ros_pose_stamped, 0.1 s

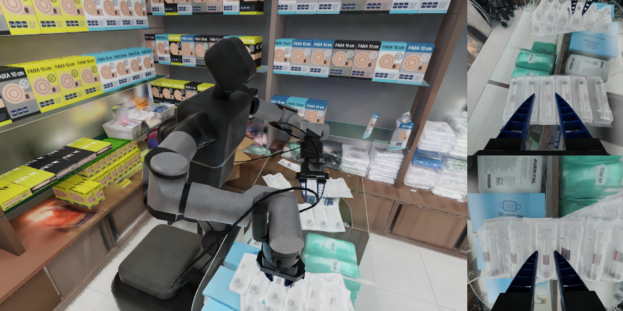R 341 -383 41, 1 21 -98, 100 -2 0, 30. L 392 -25 84, 17 -64 -75, -97 -25 0, 42. Camera 378 -844 693, -31 82 -48, 94 35 0
right_pose: {position: {x: 0.3411, y: -0.3832, z: 0.0414}, orientation: {x: -0.710, y: -0.696, z: -0.077, w: 0.072}}
right_gripper: {position: 0.0296}
left_pose: {position: {x: 0.3924, y: -0.0252, z: 0.0841}, orientation: {x: 0.739, y: -0.574, z: 0.280, w: 0.214}}
left_gripper: {position: 0.0416}

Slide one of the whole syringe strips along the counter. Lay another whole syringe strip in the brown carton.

right_pose: {position: {x: 0.3410, y: -0.3831, z: 0.0412}, orientation: {x: -0.710, y: -0.696, z: -0.077, w: 0.073}}
right_gripper: {position: 0.0000}
left_pose: {position: {x: 0.3895, y: -0.0279, z: 0.0761}, orientation: {x: 0.738, y: -0.578, z: 0.276, w: 0.213}}
left_gripper: {position: 0.0426}
